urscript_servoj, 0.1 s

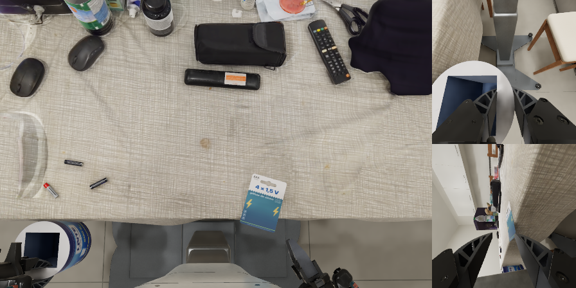R joints -116 -37 8 -79 145 -33 84, 57 -182 38, 88 46 -14, -12 -8 -99, 44. L joints 35 5 53 -98 3 -21 -3, -7 376 -25, 0 -43 -90, -100 1 0, 27. Camera 153 0 849, 16 -2 -99, 0 -100 2
servoj([-2.0263, -0.6418, 0.1414, -1.3867, 2.5240, -0.5738, 1.4598]) # right
rq_move(131) # right
servoj([0.6025, 0.0836, 0.9192, -1.7031, 0.0557, -0.3624, -0.0476]) # left
rq_move(179) # left

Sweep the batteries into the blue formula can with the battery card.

servoj([-2.0271, -0.6418, 0.1426, -1.3868, 2.5230, -0.5735, 1.4592]) # right
rq_move(133) # right
servoj([0.6034, 0.0853, 0.9192, -1.7026, 0.0558, -0.3611, -0.0504]) # left
rq_move(255) # left
